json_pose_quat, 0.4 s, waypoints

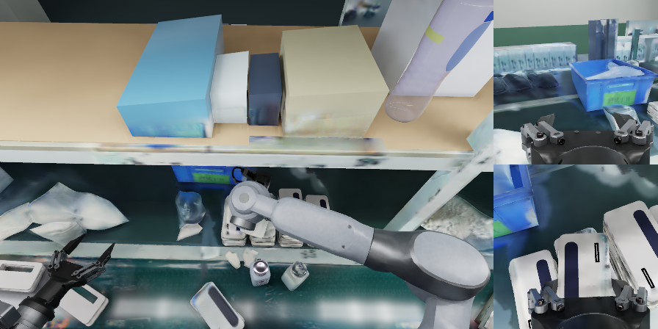R 560 -90 95, 35 -12 -93, -32 -95 0, 80. L 413 342 212, 93 -22 -29, -23 -97 0, 90. Camera 195 -60 869, 59 2 -81, 3 -100 0
{"right": {"position": [0.560, -0.090, 0.095], "rotation": [0.033, 0.969, -0.158, 0.187], "gripper": 0.080}, "left": {"position": [0.413, 0.342, 0.212], "rotation": [0.067, 0.799, -0.093, 0.591], "gripper": 0.090}}

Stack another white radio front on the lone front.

{"right": {"position": [0.495, -0.022, 0.113], "rotation": [0.004, 0.981, -0.029, 0.191], "gripper": 0.039}}
